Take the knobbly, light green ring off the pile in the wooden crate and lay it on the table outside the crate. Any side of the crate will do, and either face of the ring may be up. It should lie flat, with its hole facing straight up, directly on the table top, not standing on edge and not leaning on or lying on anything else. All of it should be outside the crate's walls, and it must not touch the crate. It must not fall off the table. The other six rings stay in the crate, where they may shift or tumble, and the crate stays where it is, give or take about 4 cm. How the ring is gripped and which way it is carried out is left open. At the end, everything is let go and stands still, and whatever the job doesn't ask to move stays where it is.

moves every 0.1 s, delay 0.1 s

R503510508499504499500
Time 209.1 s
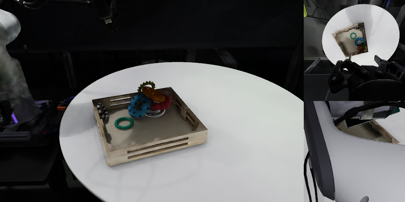C532 R475549426528596504497497600089e339484453

R506519517498507497500
R510529525496512495500
R511535529495514494500
R510537528494516494500
R509537525494517493500
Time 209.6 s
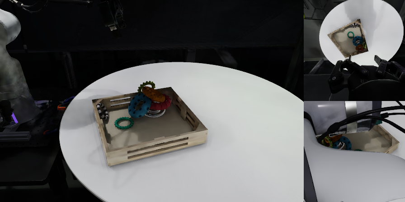C532 R478557435531595500506498600089e339484455

R509536522493518492500
R509534519494517493500
R510535518494519492500
R511536517494520492500
R511530513494517493500
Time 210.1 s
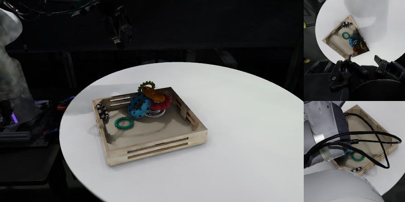C532 R481569445537592488525503597089e341483460

R512532514494518492500
R514533514494520491500
R511525509495516493500
R511527509495517493500
R513527507495520491500
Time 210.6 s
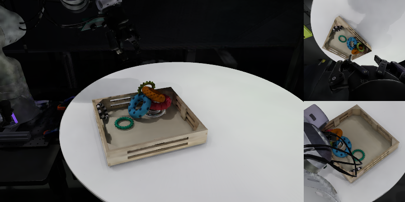C532 R485582452540587472546507588089e349482469

R516528506494523490500
R518528507494523490500
R517519505497517492500
R516516501497517493500
R515512497496517493500
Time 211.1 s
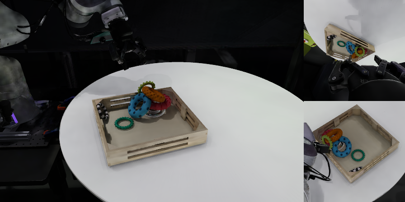C532 R487593456540580456567508574089e361482477

R514511497495516493500
R513510497496515494500
R513508496497514494500
R512507495498513494500
R512506495498512495500
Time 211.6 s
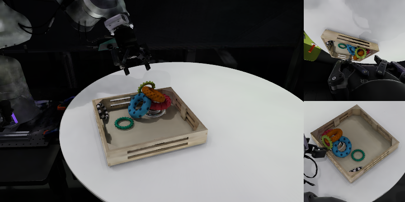C532 R489599455536574443581506559089e372482474

R510505497499509496500
R510504497499509496500
R510505496499510496500
R509504496499509497500
R508504499501506498500
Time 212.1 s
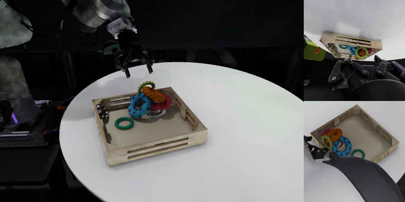C532 R491600453533569436587504549089e381481466

R507502500502504499500
R506499500
R505496499
R504495499
R503496499
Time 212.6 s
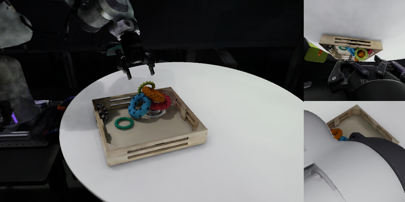C532 R492602453530570435589503545089e387482457

R502498499
hold
hold
hold
hold
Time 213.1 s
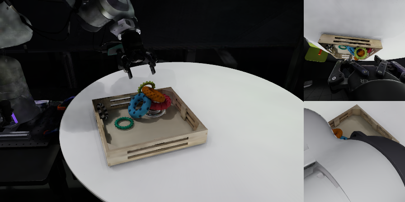C532 R493601453531569435590502544089e387483456

hold
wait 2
R502506493
R505511487
R506516483
R504518485
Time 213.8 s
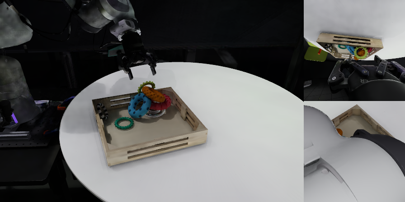C532 R494602451532568434589502545089e389483454

R504517489
R504514493
R504511496
R504510497
R503509497
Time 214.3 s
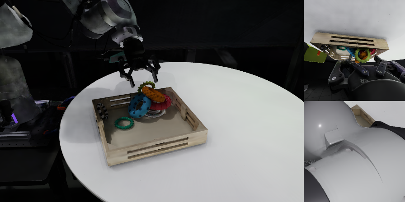C532 R495606446531569435590502544089e393485447

R503509496
R503509496
R502507497
R501506499
R500504501
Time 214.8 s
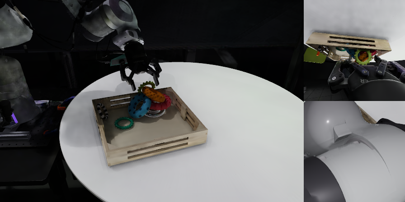C532 R496609444531569435590502544089e395486444

R500503502
R500502502
R500502501
hold
hold
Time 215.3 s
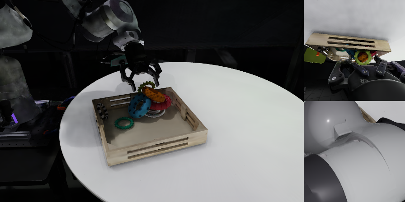C532 R496609444531569435590502544089e396487444

hold
hold
hold
R500499500500501500460
R500499500500501500460
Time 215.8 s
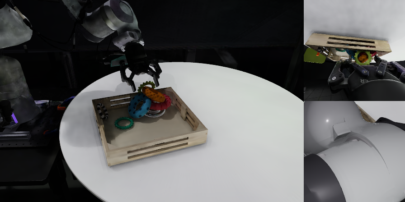C532 R496610444531569435590502544089e396487444

R500500500500501500460
R499501501501500500460
R499501501501500500460
R499501500501500500460
R499501500501500500460
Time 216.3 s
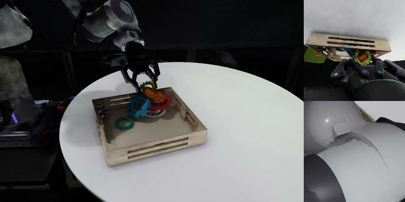C532 R497609444531569434590502544066e396487444

R499501501501500500460
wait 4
R500489499
R500477498
R500472499505500503490
R500468501507499505490
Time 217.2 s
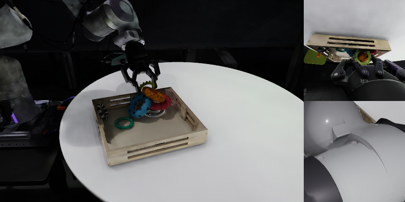C532 R496608445529572437591501542066e394486446

R498468506512498507490
R496470510515497509490
R493475515517496510490
R490480519517496510490
R487490525518496510490
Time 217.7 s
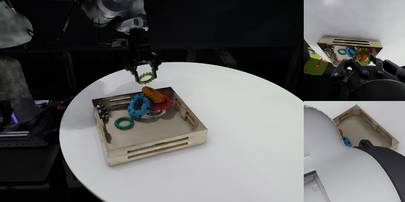C532 R495601451519588457591500542066e384482459

R485498530519496511490
R484508534520496511490
R483515536522496512490
R482522536523497514490
R481529537524497515490
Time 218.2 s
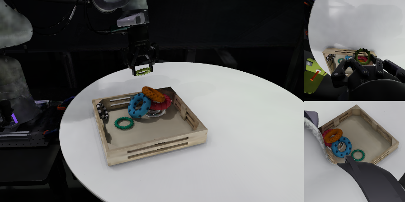C532 R491601462510598483591498542066e381481463

R483536536526496516490
R486538534526496516490
R490529526521496513490
R493528521519496512490
R495525518517496511490
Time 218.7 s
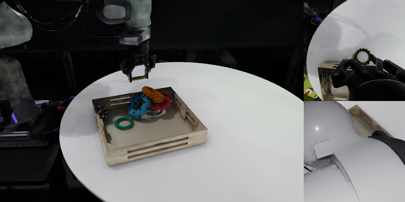C532 R487612471498600507591499542066e388483453

R495523515516496510490
R495520514514496509490
R495515512511496508490
R495511510507496506490
R495509509505496505490
